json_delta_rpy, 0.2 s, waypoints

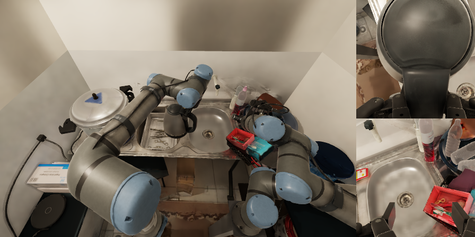R 368 -262 366, 70 -12 -70, -33 -93 -17, 72. L 432 22 320, 9 21 -97, 93 -36 0, 38. Camera -129 42 951, 65 3 -76, 3 -100 -1

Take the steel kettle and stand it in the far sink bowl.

{"right": {"position": {"x": -3.8, "y": 43.3, "z": -19.8}, "rotation": {"roll": 3.8, "pitch": -7.2, "yaw": -9.7}, "grip": 0.77}, "left": {"position": {"x": 24.1, "y": -40.0, "z": -10.1}, "rotation": {"roll": 0.3, "pitch": 0.1, "yaw": -0.8}, "grip": 0.00}}
